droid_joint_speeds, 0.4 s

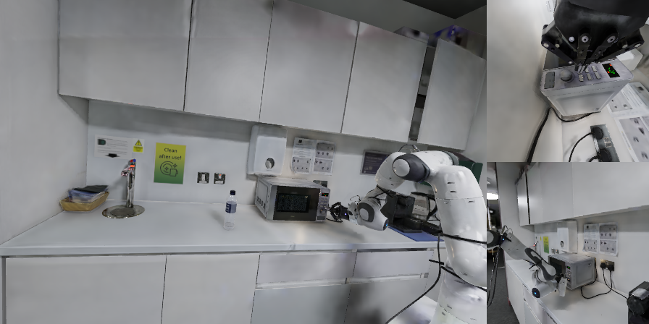R joints 11 19 -35 -131 149 120 124, 673 -193 120, 99 6 -10, 11 -12 99, 0. Camera -122 973 498, 86 -50 -10, -49 -86 12

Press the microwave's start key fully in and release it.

[-0.01, 0.05, 0.01, 0.07, 0.01, 0.01, 0.03, 1.00]
